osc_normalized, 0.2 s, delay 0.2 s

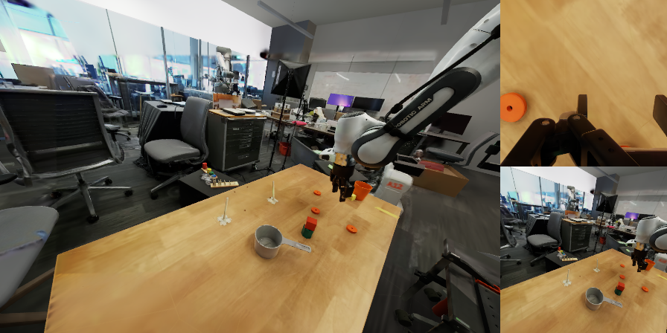R 543 -129 87, -12 -23 -97, -78 62 -5, 62. Camera 385 557 452, 66 -61 -44, -63 -77 12

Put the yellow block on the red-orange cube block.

[0.003, -0.296, -0.052, -0.058, 0.054, 0.119, -0.41]
